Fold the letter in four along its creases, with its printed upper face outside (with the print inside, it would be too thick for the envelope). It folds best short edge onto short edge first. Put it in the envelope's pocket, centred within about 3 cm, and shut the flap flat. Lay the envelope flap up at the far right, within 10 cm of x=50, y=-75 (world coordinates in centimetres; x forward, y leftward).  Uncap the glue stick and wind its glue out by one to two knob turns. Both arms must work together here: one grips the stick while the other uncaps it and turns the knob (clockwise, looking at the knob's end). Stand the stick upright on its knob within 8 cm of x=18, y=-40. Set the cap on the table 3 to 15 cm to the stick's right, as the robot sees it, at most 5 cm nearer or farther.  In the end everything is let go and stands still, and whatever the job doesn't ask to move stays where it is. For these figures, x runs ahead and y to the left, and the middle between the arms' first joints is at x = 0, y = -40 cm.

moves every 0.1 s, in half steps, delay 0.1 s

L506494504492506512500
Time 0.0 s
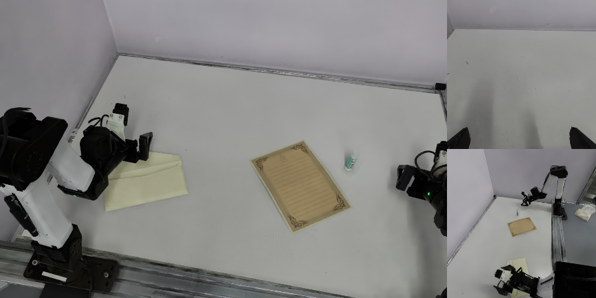C553 R625704382510552585403484521092 L436696412528536589596496471092

L512488506483512524500
L518480508477518533500
L522464517479524539500
L522478505473528543500
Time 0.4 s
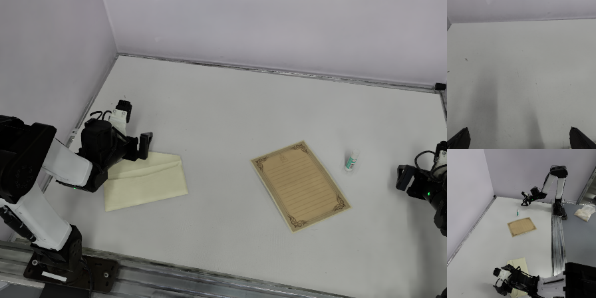C553 R625704382510552585403484521092 L437694413527544585595502469092

L522500487465530545500
L521506473463534545500
L521498469465536543500
L519490465467538541500
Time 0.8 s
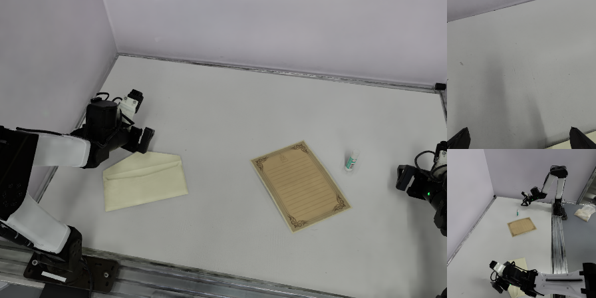C553 R625704382510552585403484521092 L439693414526561575589515457092

L519484461467540537500
L517482452467542535500
L515482446467544533500
L512480440467546531500
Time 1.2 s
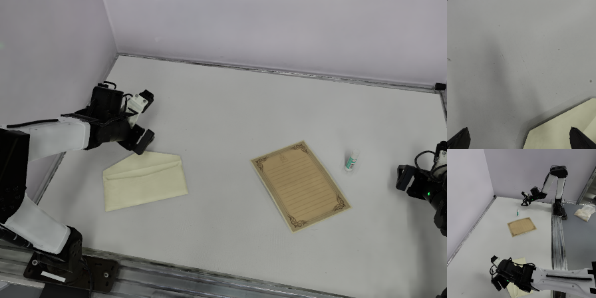C553 R625704382510552585403484521092 L440692410523577560578521442092

L512480434467546529500
L508480428467548527500
L508482424467548525500
L504482418465550523500
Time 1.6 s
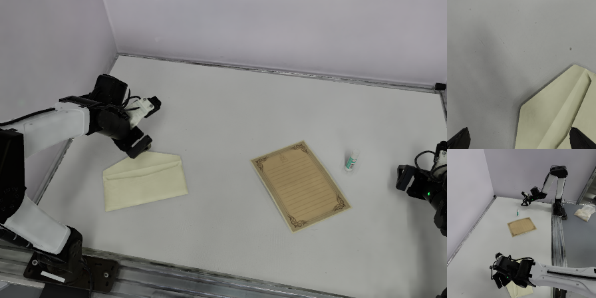C553 R625704382510552585403484521092 L440691401520589541561521424092

L502482414465550521500
L500482412465548519500
L498484416468544515500
L500486424472538511500
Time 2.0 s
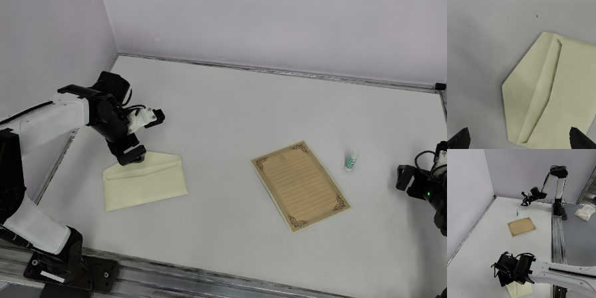C553 R625704382510552585403484521092 L439690391516596523544514411092

L500484436476534507500
L503482446482528504500
L505480456486524502500
L507480462488522500500
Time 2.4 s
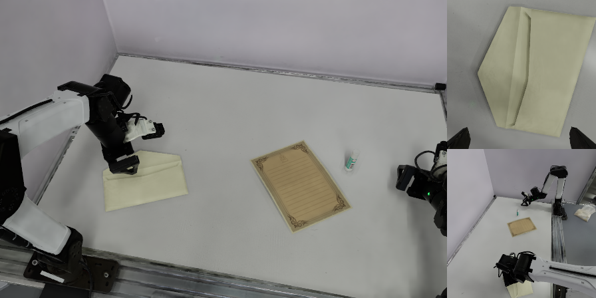C553 R625704382510552585403484521092 L437691383513599511533507406092

L509478468490520498500
L509476470490518498500
L509474472492518498500
L511476474492516498500
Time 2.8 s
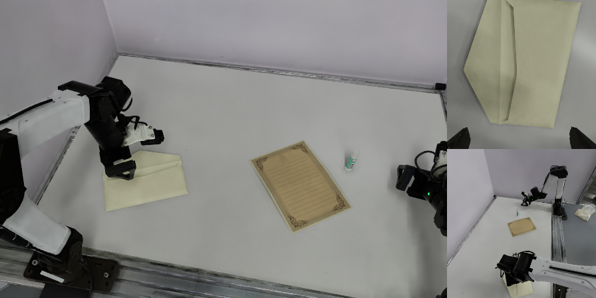C553 R625704382510552585403484521092 L436691380511599507528503404092

L511476478494514496500
L512478484496510496500
L512476488498508494500
L512476490498508494500
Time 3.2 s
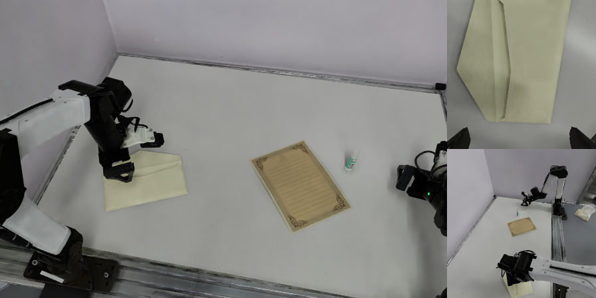C553 R625704382510552585403484521092 L436691379510599504525501403092

L512476492500508494500
L512476492500508494500
L512480494500506494500
L508486494500504496500
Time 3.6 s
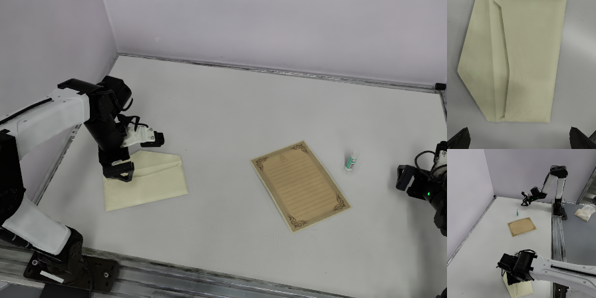C553 R625704382510552585403484521092 L437689378512599504523501403092

L504496494
hold
hold
hold
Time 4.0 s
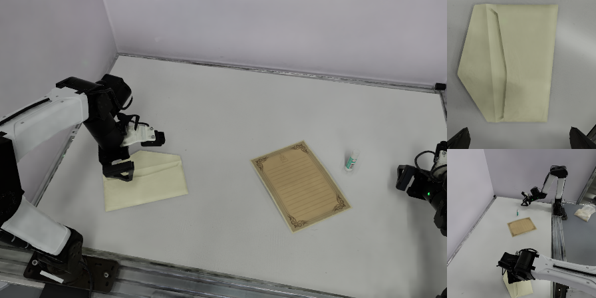C553 R625704382510552585403484521092 L438688377513599503522500402092

hold
L510528496498498506500
L522556491496498514500
L520560489496498516500
L516584484493494522500
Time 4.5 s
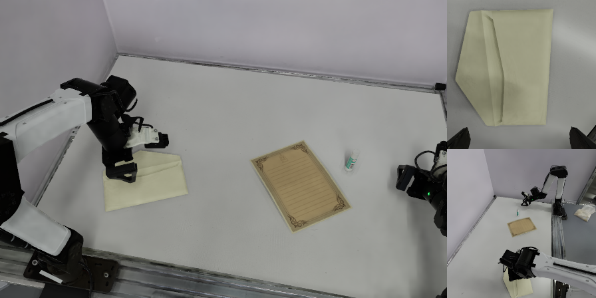C553 R625704382510552585403484521092 L441689376513599503518500402092

L512594488495490526500
L510582492497488522500
L502582500500488518500
L490576508502488512500
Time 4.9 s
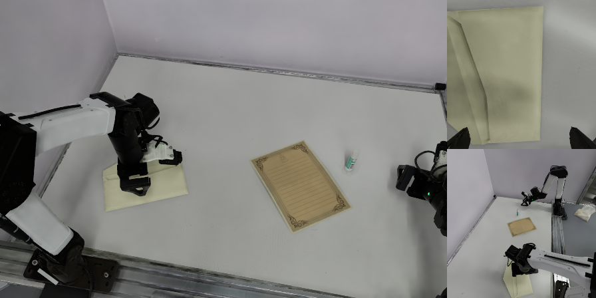C553 R625704382510552585403484521092 L446700373504600498517498401092

L486574510504488508500
L486564506502490508500
L488556506502492506500
L488548506502492506500
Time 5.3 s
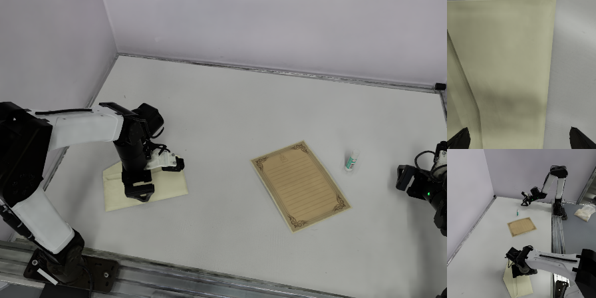C553 R625704382510552585403484521092 L445707374503600499519499402092

L486548502502492506500
L484542498500492508500
L484540498500494508500
L484540500500494508500
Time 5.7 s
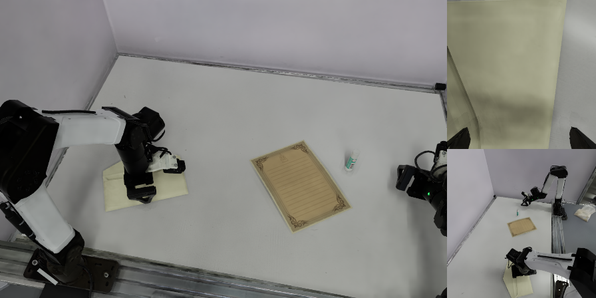C553 R625704382510552585403484521092 L446710374503600500519500402092

L482542498498494508500
L482542494498494508500
L482540494498494508500
L482534494498494508500
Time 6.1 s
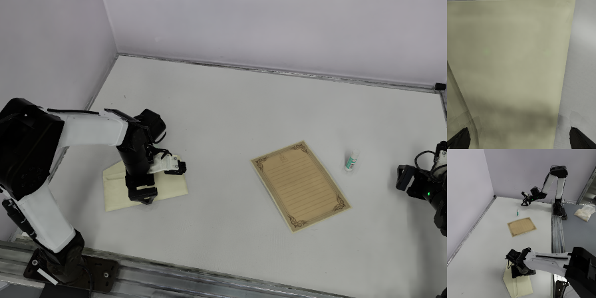C553 R625704382510552585403484521092 L446712375503600501519500402092

L482530494498494508500
L480528493498494508500
L480526493498494508500
L480526491498494508479
